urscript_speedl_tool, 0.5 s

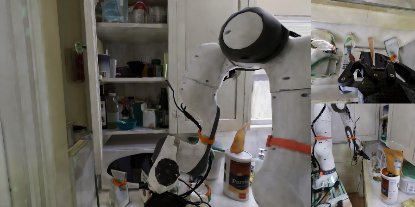R -15 455 653, -13 65 75, -99 -1 -16, 67. Camera 598, 0 10 99, 100 1 0

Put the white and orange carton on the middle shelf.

speedl(in_tool([-0.004, 0.006, 0.000, -0.02, 0.00, -0.01]), a=5)
rq_move(60)
